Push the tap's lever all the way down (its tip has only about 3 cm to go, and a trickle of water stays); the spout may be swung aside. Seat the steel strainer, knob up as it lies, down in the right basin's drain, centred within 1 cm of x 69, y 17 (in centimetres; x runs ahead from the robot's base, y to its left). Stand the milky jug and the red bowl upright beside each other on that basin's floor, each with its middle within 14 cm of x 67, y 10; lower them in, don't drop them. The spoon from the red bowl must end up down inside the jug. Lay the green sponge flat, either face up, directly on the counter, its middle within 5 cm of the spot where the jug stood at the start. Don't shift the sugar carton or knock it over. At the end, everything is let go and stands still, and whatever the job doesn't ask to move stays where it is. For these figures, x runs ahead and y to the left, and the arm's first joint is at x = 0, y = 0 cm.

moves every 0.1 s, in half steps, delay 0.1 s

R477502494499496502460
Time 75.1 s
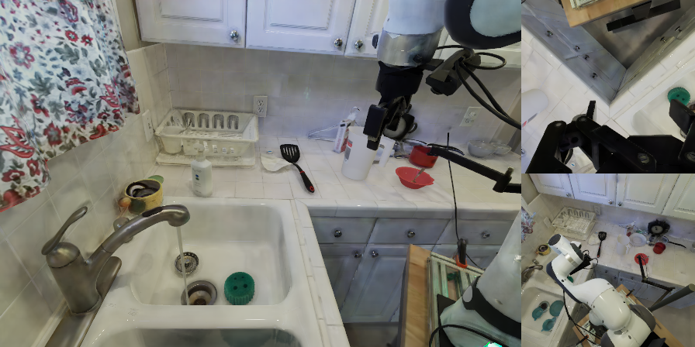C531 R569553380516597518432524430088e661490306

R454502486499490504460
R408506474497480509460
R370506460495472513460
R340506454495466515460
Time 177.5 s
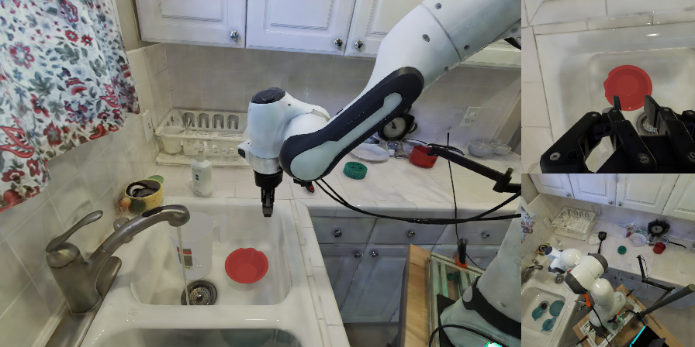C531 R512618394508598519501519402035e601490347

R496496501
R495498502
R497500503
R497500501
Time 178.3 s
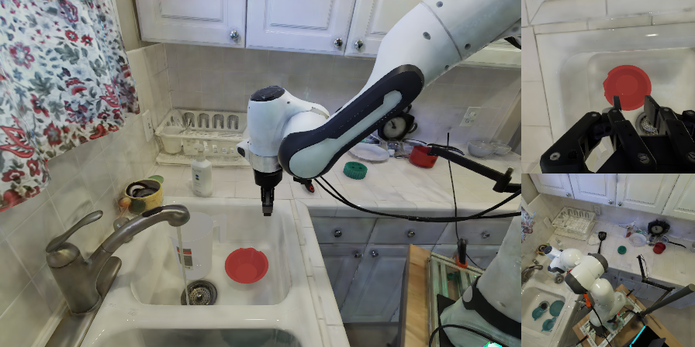C531 R511617394508598518501518402035e601490347

hold
hold
hold
hold
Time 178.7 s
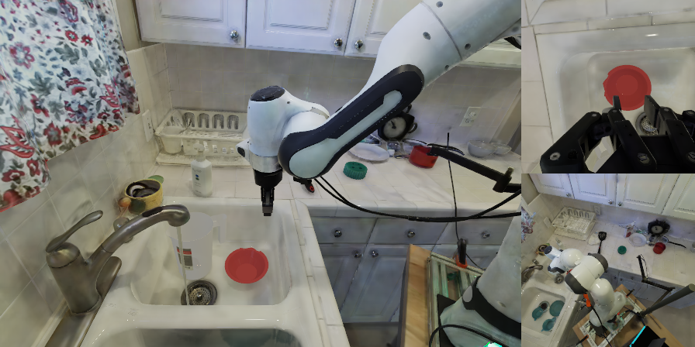C531 R511617394508598518501518402035e601490347

hold
hold
hold
hold
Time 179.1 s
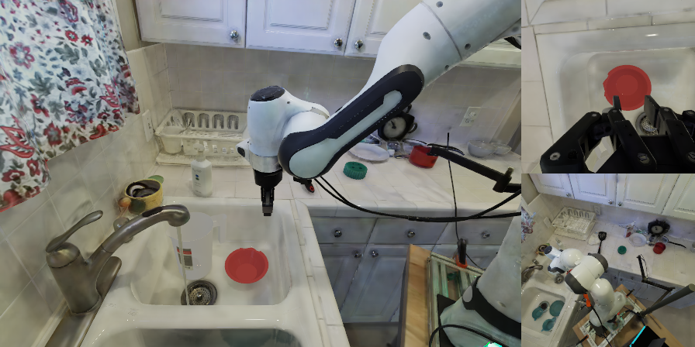C531 R511617394508598518501518402035e601490347

done
